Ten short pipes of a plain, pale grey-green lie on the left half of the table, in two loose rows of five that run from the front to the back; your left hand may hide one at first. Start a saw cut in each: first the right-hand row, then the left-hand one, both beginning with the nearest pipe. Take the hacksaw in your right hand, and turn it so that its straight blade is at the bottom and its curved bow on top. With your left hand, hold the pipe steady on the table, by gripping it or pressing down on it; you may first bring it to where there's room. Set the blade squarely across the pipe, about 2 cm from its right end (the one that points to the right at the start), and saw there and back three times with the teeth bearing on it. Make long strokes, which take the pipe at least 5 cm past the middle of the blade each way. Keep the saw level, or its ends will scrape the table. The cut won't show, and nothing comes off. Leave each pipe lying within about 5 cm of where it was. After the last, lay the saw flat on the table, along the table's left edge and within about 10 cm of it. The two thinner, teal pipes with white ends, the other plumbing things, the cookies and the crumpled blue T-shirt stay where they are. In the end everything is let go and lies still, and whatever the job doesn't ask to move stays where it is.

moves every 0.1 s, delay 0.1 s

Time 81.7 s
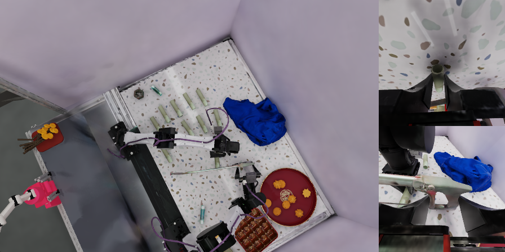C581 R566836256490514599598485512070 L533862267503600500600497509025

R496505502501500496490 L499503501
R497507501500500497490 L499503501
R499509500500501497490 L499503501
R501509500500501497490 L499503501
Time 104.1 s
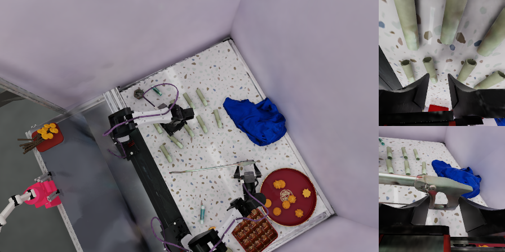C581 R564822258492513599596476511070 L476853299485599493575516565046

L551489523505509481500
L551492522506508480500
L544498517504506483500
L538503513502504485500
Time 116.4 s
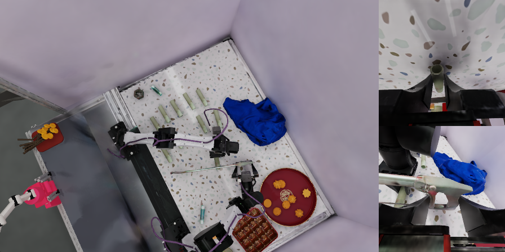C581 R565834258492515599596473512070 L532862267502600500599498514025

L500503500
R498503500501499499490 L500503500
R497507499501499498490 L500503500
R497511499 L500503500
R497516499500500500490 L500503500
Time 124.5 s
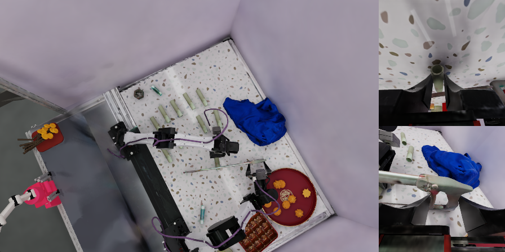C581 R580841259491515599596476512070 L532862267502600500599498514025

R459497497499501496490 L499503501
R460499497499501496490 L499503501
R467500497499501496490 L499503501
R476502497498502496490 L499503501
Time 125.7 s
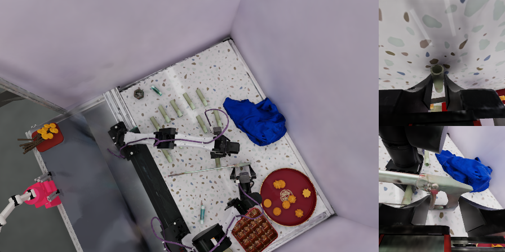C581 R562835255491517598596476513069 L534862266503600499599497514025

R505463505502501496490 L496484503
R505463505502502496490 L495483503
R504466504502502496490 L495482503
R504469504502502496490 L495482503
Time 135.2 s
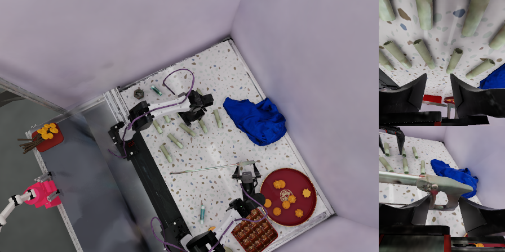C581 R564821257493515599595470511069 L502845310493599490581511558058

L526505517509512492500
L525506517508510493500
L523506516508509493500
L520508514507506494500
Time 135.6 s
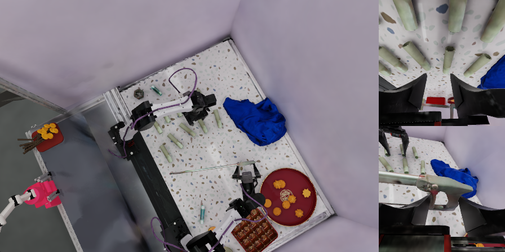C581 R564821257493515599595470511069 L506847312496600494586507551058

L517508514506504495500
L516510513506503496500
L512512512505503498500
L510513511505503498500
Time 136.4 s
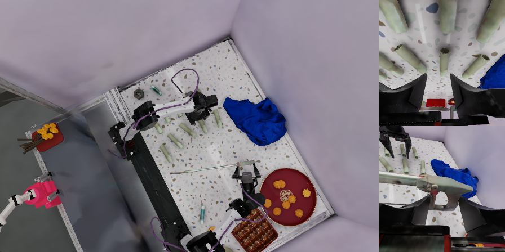C581 R564821257493515599595470511069 L508850312497600495587505550058

L507508510504503498500
L507508510504503499500
L506507509504502499500
L505504507503501499500
L504499506502501498500
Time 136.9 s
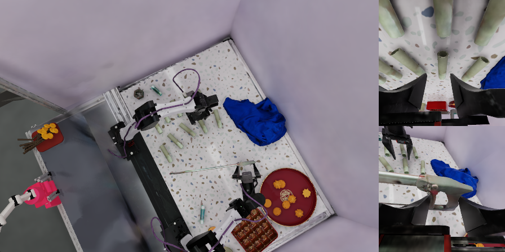C581 R564821257493515599595470511069 L509852314497600497588504548058

L503496504
L502496502
L501496502
L501496502
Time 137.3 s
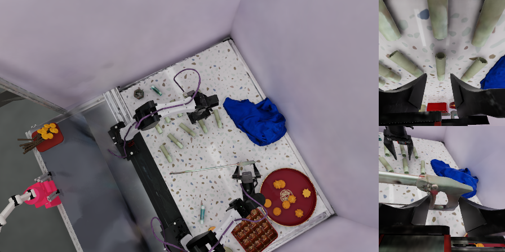C581 R564821257493515599595470511069 L509853314498600499588503547058

L501496501
L502496500
L502496500
L501496500
L501497500
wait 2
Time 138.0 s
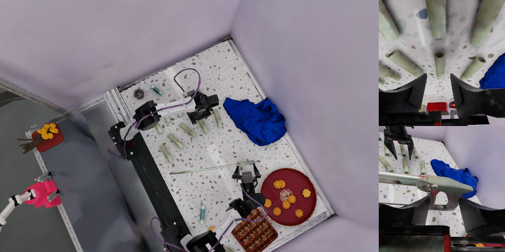C581 R564821257493515599595470511069 L510852315498600499588502547058

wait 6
L502505502500499499500
L505511504501499498500
L505511503
L504516503
L501520502
L499523501
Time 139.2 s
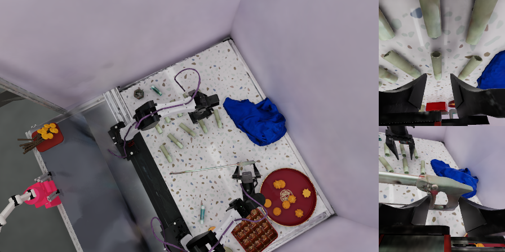C581 R564821257493515599595470511069 L512852315501600500588499547058

L497524500
L496524500
L495525500499499503500
L494524500499499504500
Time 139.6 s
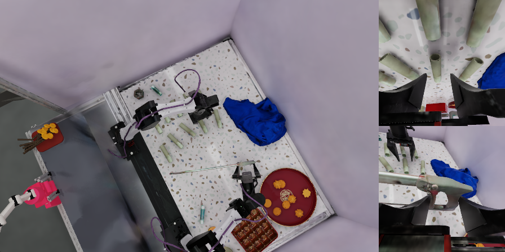C581 R564821257493515599595470511069 L512855315502600500588498547058

L494524499499499504500
L493524499499500504500
L493523499499499504500
L494521499499499504500
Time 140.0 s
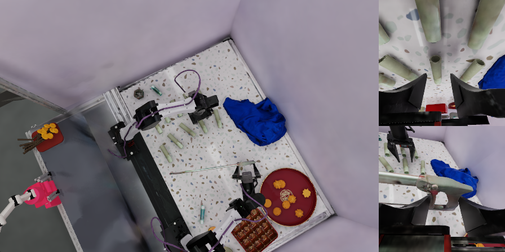C581 R564821257493515599595470511069 L512856315502600500588498547058

L494520500499500504500
L494520500499499504500
L494519500499499504500
L494516500499499503500
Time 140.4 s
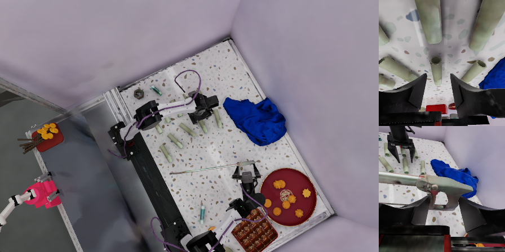C581 R564821257493515599595470511069 L511858315501600500588499547058

L496510500
L499503501
L501499502
hold
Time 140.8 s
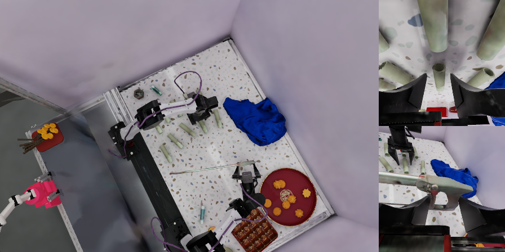C581 R564821257493515599595470511069 L510862315498600499588502547058

hold
hold
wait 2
L500499500500500500460
L500499500500501500460
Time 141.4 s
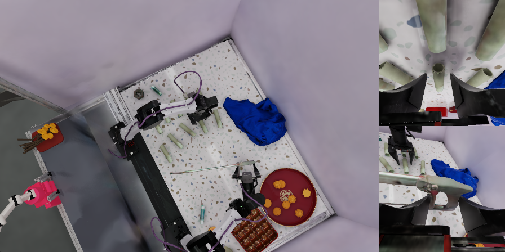C581 R564821257493515599595470511069 L510862315499600499588502548052

L501500500500501500460
L501500500500501500475
L501500500500501500476
L501500500500501500476
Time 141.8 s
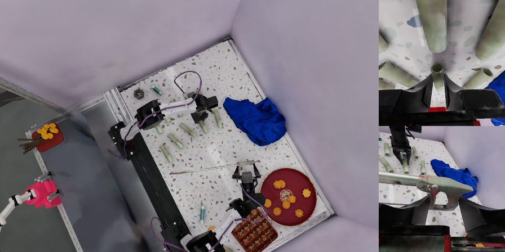C581 R564821257493515599595470511069 L510862315499600499588502548025

L496491498499500502490
L492483497499500504490
L494470496499500503490
L499458496
L510455489501503496490
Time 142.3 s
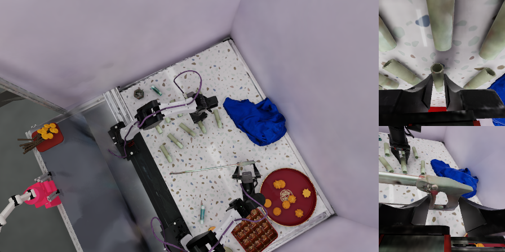C581 R564821257493515599595470511069 L508859315495600498588505548025

L517456481502505493490
L520465469503508492490
L524469460503510490490
L525472456503510490490
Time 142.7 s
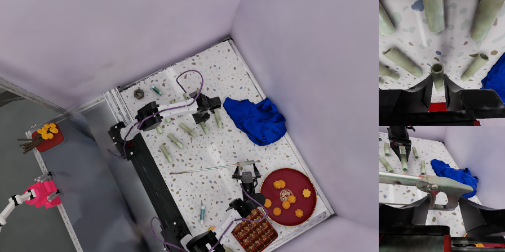C581 R564821257493515599595470511069 L512853311498600499590503544025

L525472458503510489490
L528471461504509487490
L529471462504509487490
L529472462504509486490
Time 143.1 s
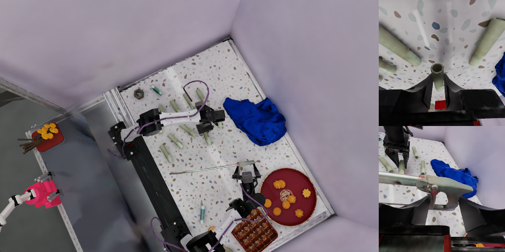C581 R564821257493515599595470511069 L517851297501600500594499533025

L530472461503509486490
L529475461503509487490
L530476460503508487490
L528484460502508490490
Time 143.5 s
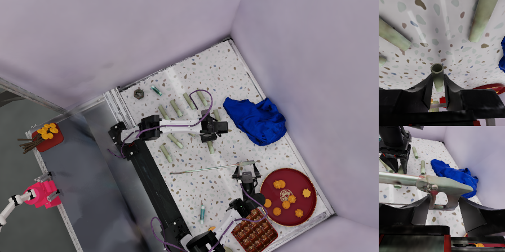C581 R564821257493515599595470511069 L522847285508600502597491523025

L523496459502508493490
L518512464501505500490
L513523469500503507490
L513526476499501507490
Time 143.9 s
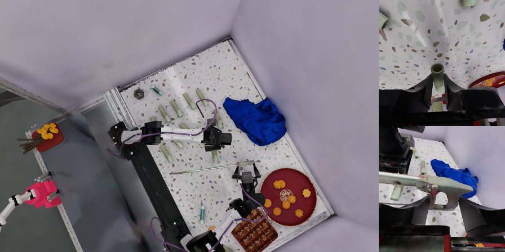C581 R564821257493515599595470511069 L528847274513599502598487516025

L510526481499500507490
R501504501502500498490 L503522485499500506490
R501508501504500496490 L504517486498501504490
R501517501504500497490 L503513486498501503490
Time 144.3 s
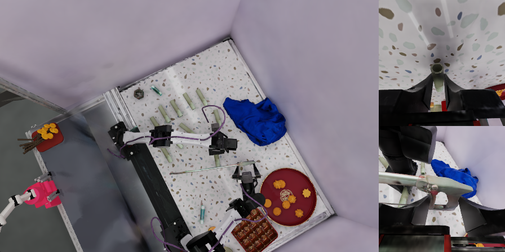C581 R564821257493514599595469511069 L532858270505600502599495516025

R501522501503500498490 L503510487498501502490
R502519501 L502506487
R502514501 L501503487498501501490
R502509501 L501503488
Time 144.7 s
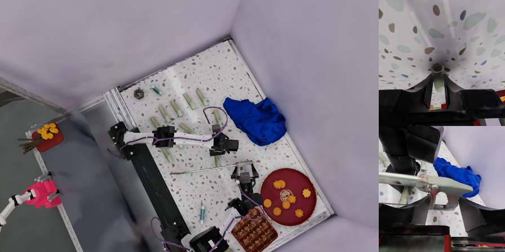C581 R564828257493513599594469511069 L532862270503600502599497516025

R501508501502501499490 L501504488
R500510500 L500505489
R500511500500501502490 L500505489
R501511499 L500505489
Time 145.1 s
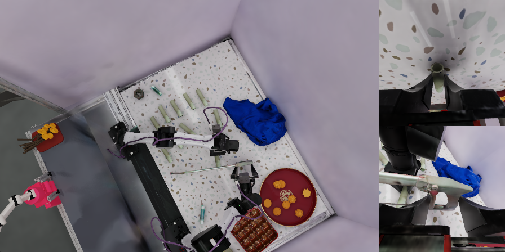C581 R563830257493512599594467511069 L533862270503600502599497516025

R501511499 L500505489
R500511499500501502490 L500505489
R500509500 L500505489
R501506500 L499505490
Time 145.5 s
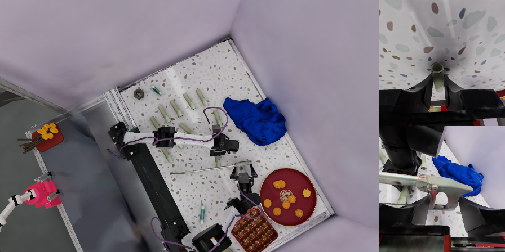C581 R563832257493512599594469511069 L533862269503600502599497516025

R501503500 L498505492
R501503500 L498505495
R501503500 L498505497
R501503500 L498505497
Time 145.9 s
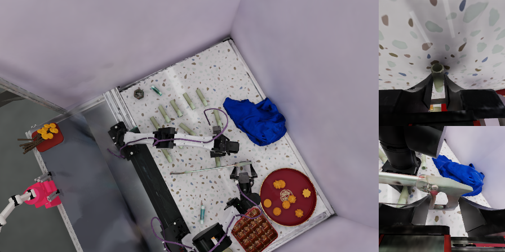C581 R563833257493512599594469511069 L533862268503600501599496515025

R500503500 L498505497
R500503500 L498505497
L498504497
L498504498
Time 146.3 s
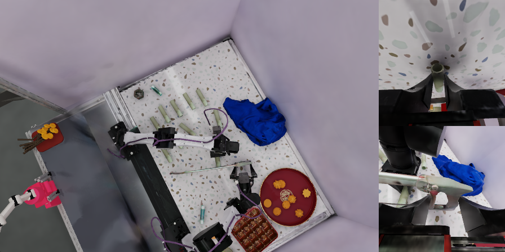C581 R563833257493512599595470510069 L533862268503600501599496515025

L498504498
L498504498
R502503503 L498504498
R504507505500500499490 L498504498
R504512505 L498504498
R505513503 L498505498
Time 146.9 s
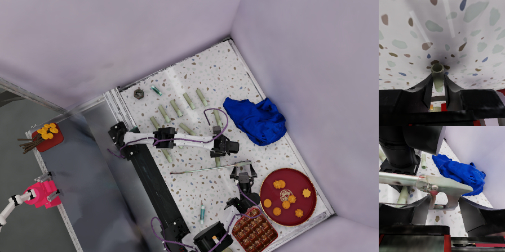C581 R563835257493512599595470511069 L533862268503600501599496515025

R504509502499501498490 L498505498
R503508501499501497490 L498504498
R512506501499502495490 L498504498
R521504502499503494490 L498504498
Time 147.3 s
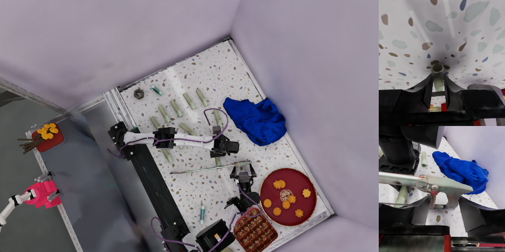C581 R564838257493512599595472511069 L533862268503600501599496515025

R536504503499503494490 L498504498
R548505505498502494490 L498504498
R552505502498503494490 L498504498
R554506500497504494490 L498504498
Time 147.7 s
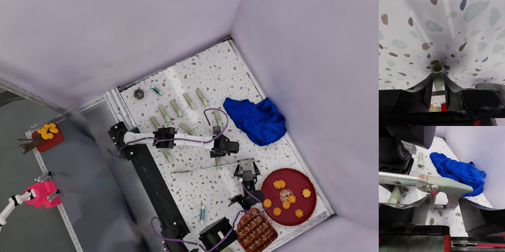C581 R570837260492511599595470511069 L533862268503600501599496515025

R551506500497503494490 L498504498
R549505502497502494490 L498504498
R551504502498502493490 L498504498
R553502500498502492490 L498504498
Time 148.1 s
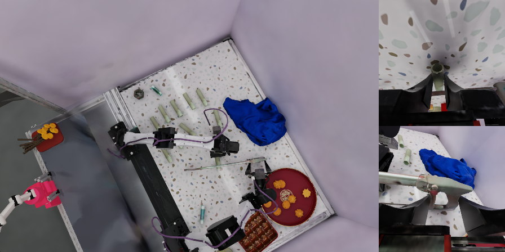C581 R584838262493511599595470510069 L533862268503600501599496515025

R550501500499502491490 L498504499
R542501500499502492490 L498504498
R532500501499500493490 L498504499
R509502504499498495490 L498504498
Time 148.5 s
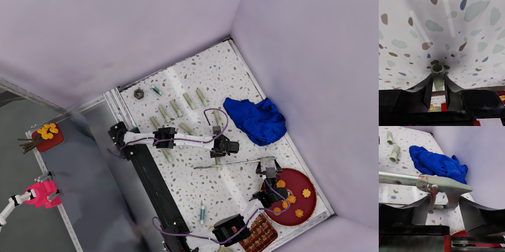C581 R596838263494511599595471509069 L533862267503600501599497515025

R490503506499496497490 L498504498
R472501501499498496490 L498504499
R460500497500499496490 L498505498
R460494497500499493490 L498505499
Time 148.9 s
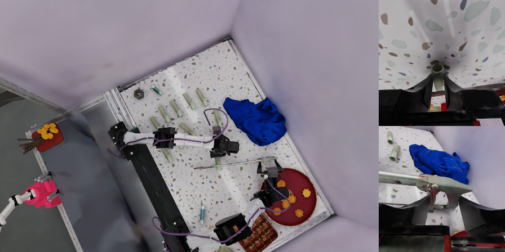C581 R595841262493512599596475510069 L533862267503600501599497515025

R457495499500499493490 L498504498
R459495499499500493490 L498504499
R461495496499501493490 L498504499
R459496496499501493490 L498504499
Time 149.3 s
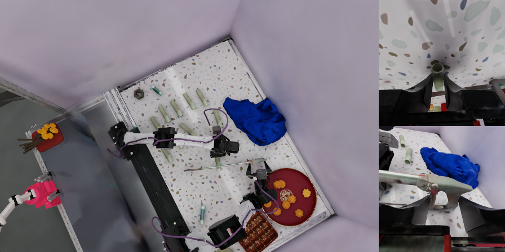C581 R581841260492512599597477511069 L533862267503600501599497515025

R458496497499501493490 L498504499
R459498497499501493490 L498504499
R468499498499500492490 L498504499
R477501498498501492490 L498504499
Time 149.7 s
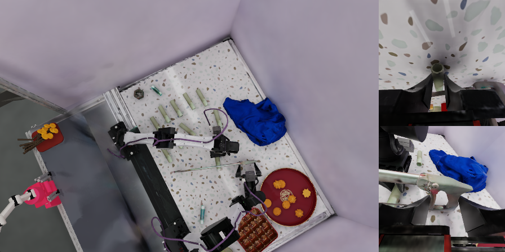C581 R568840259492512599596476510069 L533862267503600501599497515025

R499501497498503491490 L498504499
R515501497498505490490 L498504499
R531502500498503491490 L498504499
R545502502498503491490 L498504499
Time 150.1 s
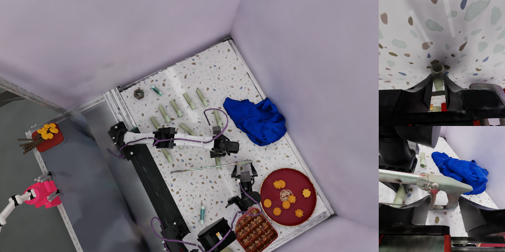C581 R565838258493511599596472510069 L533862267503600501599497515025

R550503503497502492490 L498504499
R554505500497504494490 L498504499
R552506499497503494490 L498504499
R548506501497502494490 L498504499
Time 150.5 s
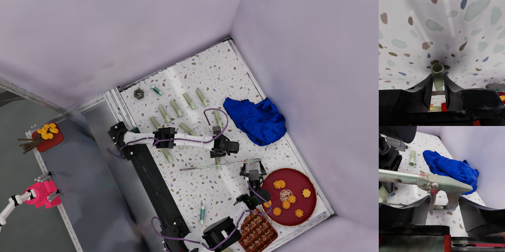C581 R578837261494511599595469509069 L533862267503600501599497515025

R551504502498502493490 L498504499
R553503501498502492490 L498504499
R550501500499502491490 L498504499
R542500500499502492490 L498504499
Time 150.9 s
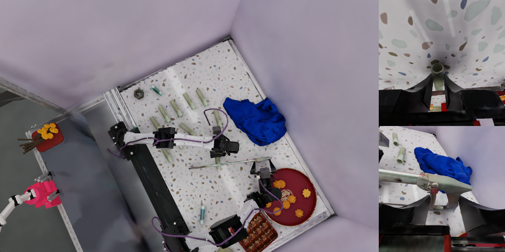C581 R590838263494511599595470509069 L533862267503600501599497515025

R533500501499501492490 L498504499
R510502504499498495490 L498504499
R490503506499496497490 L498504499
R473501501499497496490 L498504499
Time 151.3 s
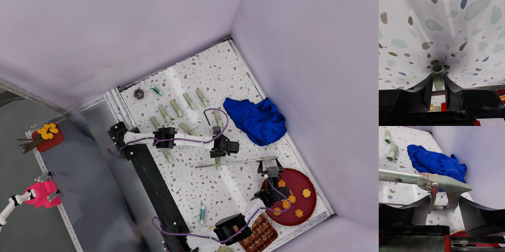C581 R597839264494511599595471509069 L533862267503600501599497515025

R460500497499499496490 L498504499
R460494497500499493490 L498504500
R456494499500499493490 L498504500
R458495500500500493490 L498504499
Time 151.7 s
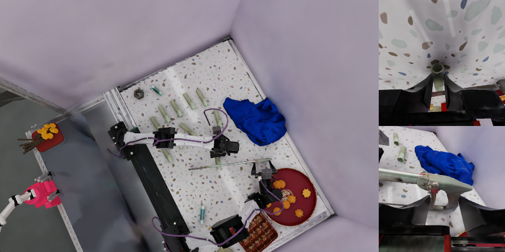C581 R587841261493512599596475510069 L533862267503600500599497515025

R461495496499501493490 L498504500
R459496496499501493490 L498504500
R458496497499500493490 L498504500
R460497497499501493490 L498504500
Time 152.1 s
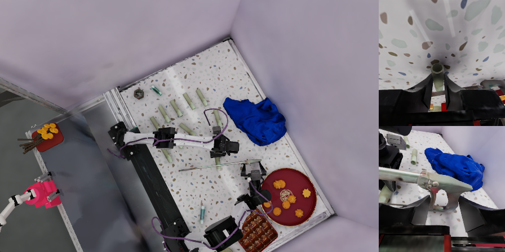C581 R575841259493512599597476510069 L533862267503600500599497515025

R468499497499501492490 L498504500
R477500497498501492490 L498504500
R499500497498503490490 L498504500
R515500497498504489490 L498504500
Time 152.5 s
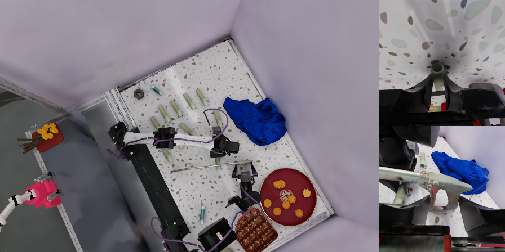C581 R565838258493511599596473510069 L533862267503600500599497515025

R531502500498504491490 L498504500
R545502502498503491490 L498504500
R550503503498503492490 L498504500
R555505501497503494490 L498504500
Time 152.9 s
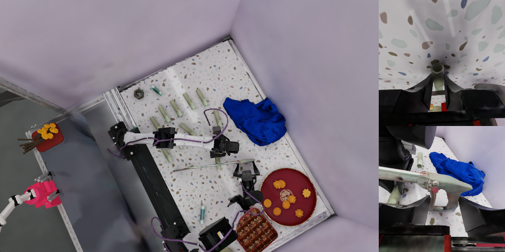C581 R570837260493510599595469510069 L533862267503600500599497515025

R553506500497503494490 L498504500
R550505502497502494490 L498504500
R551503502498502493490 L498504500
R552502501498502492490 L498504500
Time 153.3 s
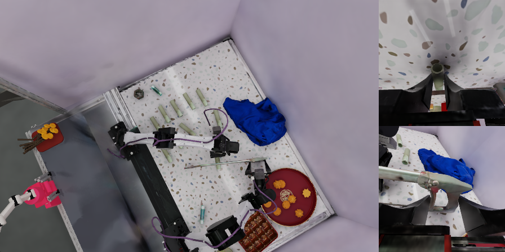C581 R584838262494511599595469509069 L533862267503600500599497515025

R549501500498502491490 L498504500
R542500500499502491490 L498504500
R533499501499501492490 L498504500
R510502503499498495490 L498504500
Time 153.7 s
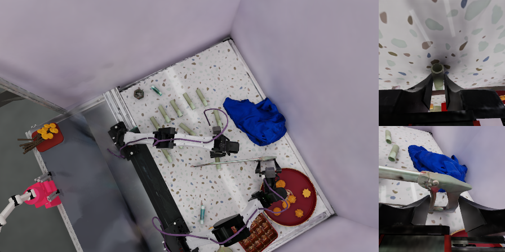C581 R596838263495511599595469508069 L533862267503600500599497515025

R490503505499496498490 L498504500
R473501501499497497490 L498504500
R460500497499499496490 L498504500
R460494497500499493490 L498504500
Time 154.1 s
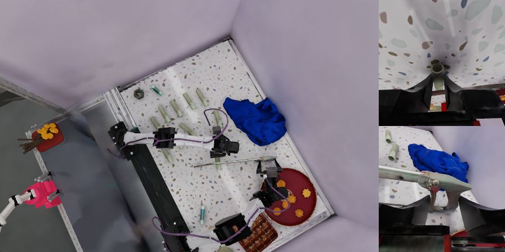C581 R595841262494512599596473509069 L533862267503600500599497515025

R456495499500499493490 L499504500
R458495500500500493490 L498504500
R461495496499501493490 L498504500
R459496496499501493490 L498504500
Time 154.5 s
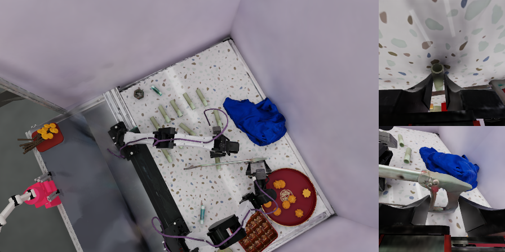C581 R581841260493512599596475510069 L533862267503600500599497515025

R458497497499500493490 L498504500
R460497497499501493490 L498504500
R467498497499501493490 L498504500
R476500497498501493490 L498504500
